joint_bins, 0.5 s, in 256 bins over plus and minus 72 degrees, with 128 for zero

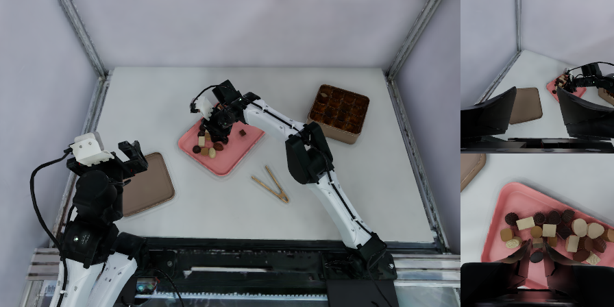R joints 39 151 133 -40 -24 -29, 434 114 28, 12 62 -77, 97 -23 -4, 21. L joints -15 17 36 -24 -27 -13, 213 324 296, 97 22 -7, 23 -95 21, 90. Camera -178 35 946, 51 2 -86, 2 -100 -1

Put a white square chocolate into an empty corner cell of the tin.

128 128 129 127 128 128 0 128 128 128 128 128 128 255
